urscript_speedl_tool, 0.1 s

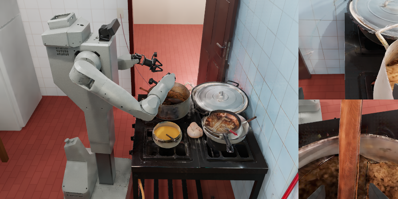R 44 1158 1774, -50 81 31, 26 -21 94, 44. L 98 1059 2007, 93 37 -2, -2 0 -100, 89. Camera 1320, 0 56 83, 100 0 0

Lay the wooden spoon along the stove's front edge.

speedl(in_tool([-0.006, 0.008, -0.015, -0.05, -0.01, 0.00]), a=5) # right
rq_move(127) # right
speedl(in_tool([0.000, 0.000, 0.000, 0.00, 0.00, 0.00]), a=5) # left
rq_move(3) # left
